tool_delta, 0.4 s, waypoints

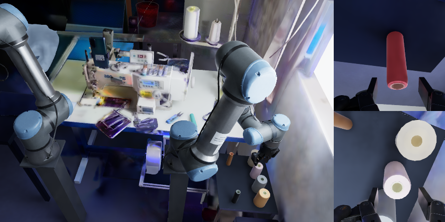R 499 1117 745, 0 100 1, 95 0 31, 54. L -911 1007 955, 8 81 -58, 99 0 14, 55. Camera 1242, 2 71 70, 100 -2 0

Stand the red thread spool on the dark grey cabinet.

R500499500500499499499 L509500513500500500499
